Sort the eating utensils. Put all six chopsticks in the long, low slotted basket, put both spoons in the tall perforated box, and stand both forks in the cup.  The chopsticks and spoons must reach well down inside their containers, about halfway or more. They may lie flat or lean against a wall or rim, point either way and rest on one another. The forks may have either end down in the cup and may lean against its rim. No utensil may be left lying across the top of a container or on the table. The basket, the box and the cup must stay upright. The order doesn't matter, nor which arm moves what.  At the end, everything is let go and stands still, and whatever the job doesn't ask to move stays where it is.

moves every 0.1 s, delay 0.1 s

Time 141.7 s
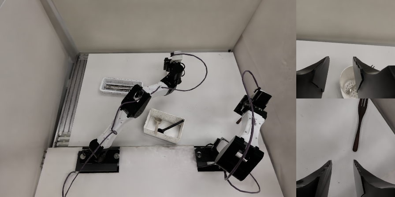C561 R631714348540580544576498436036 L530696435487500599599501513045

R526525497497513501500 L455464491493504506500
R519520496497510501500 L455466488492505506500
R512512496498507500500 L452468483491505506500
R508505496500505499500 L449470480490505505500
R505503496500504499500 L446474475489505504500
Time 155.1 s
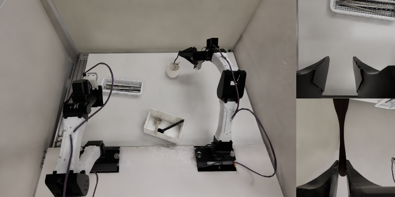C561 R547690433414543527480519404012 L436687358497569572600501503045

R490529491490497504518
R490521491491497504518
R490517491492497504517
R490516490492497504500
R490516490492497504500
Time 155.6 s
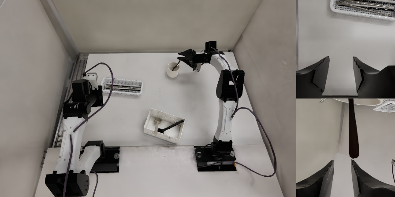C561 R547695433414543526480517404029 L436687358497569572600501503045

R490516490492497504500
R490514491492498504500
R493509494494498503500
R497503497497499502500
hold
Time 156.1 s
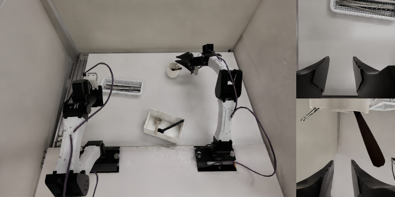C561 R544700430412542520482509402029 L436687358497569572600501503045

R502497501
R502497501
R502497501
R502497501
R502498501
R501498501
R501498501
R500498501
R500498501
R500492499499500499500
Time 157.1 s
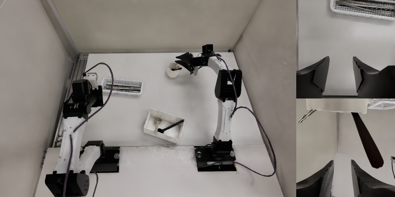C561 R544699430411541520482509402029 L436687358497569572600501503045

R500487497496500499500
R500473497498500499500
R501462497501500498500
R505465493513498492500
R510468488524496487500
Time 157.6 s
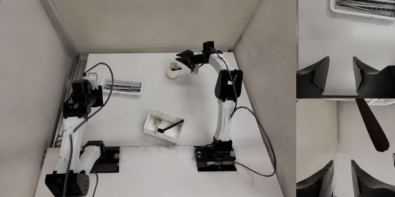C561 R543693431411542519483507402029 L436687358497569572600501503045

R517477475535493477540
R524482466543491470540
R534490456547490463540
R541495453550488459525
R545500450552485454520
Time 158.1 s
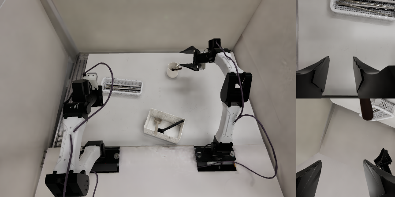C561 R548687419420553527498543410077 L436687358497569572600501503045

R546503449552483451509
R547505448549481447500
R549506448547480445500
R551507448543480442500
R554509447539480440500
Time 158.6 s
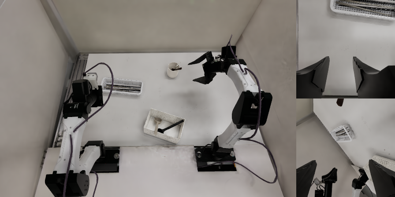C561 R562686395444569546545572447091 L436687358497569572600501503045

R555510446534480438500
R557510446530481436500
R554510448525483439500
R550510449519486443500
R541510458513489451500
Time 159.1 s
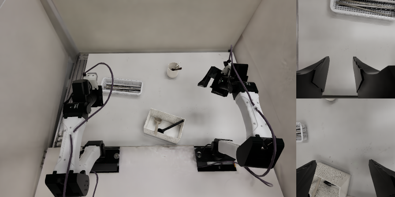C561 R578686371476571566591540489091 L436687358497569572600501503045

R533511464509491459500
R523510476505494470500
R517510483504497479500
R513508492502499486500
R511508497501500490500
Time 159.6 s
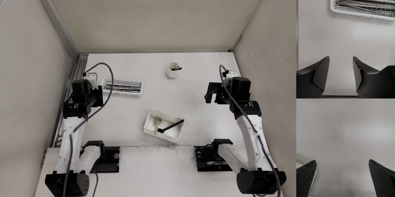C561 R585686359493567573600506504091 L436687358497569572600501503045

R510507501500501493500
R509507502500502494500
R508507502500502494500
R508507502500502494500
R507505502501501495500
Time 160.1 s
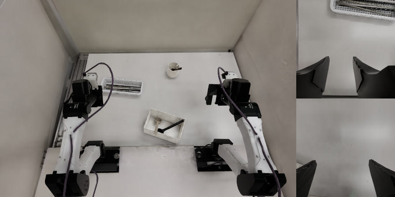C561 R586687358495568573600503504091 L436687358497569572600501503045

R505502503502501497500
R503498504503501498500
R501496504503500499500
R500496503
R499497502
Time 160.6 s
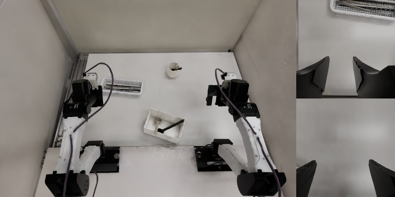C561 R588689358499568573600499503091 L436687358497569572600501503045

R499498500
hold
hold
hold
hold
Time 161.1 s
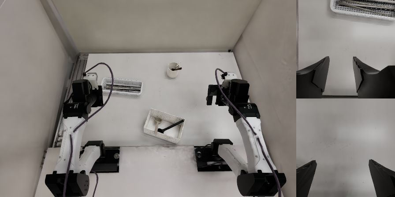C561 R588688359499567574600499503091 L436687358497569572600501503045

hold
hold
hold
hold
hold
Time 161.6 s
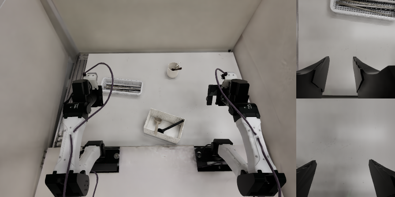C561 R588688359499567574600499503091 L436687358497569572600501503045

hold
hold
hold
hold
hold
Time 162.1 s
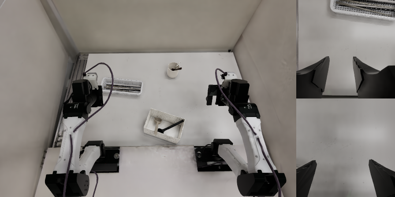C561 R587688359498567574600499503091 L436687358497569572600501503045

done
